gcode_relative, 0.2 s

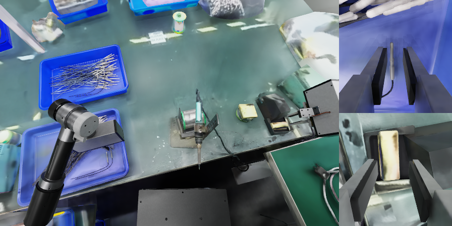R 455 -376 92, 10 17 -98, 99 3 10, 25. L 372 304 25, -10 -3 -99, 26 -97 0, 13. Camera 257 79 638, 39 -1 -92, -1 -100 0

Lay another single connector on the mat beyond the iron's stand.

T1 G91 G1 X0.0 Y0.0 Z0.0 A0.0 B0.0 C0.0 S24.1
T2 G91 G1 X-0.9 Y1.3 Z-7.7 A0.1 B0.0 C0.0 S13.0
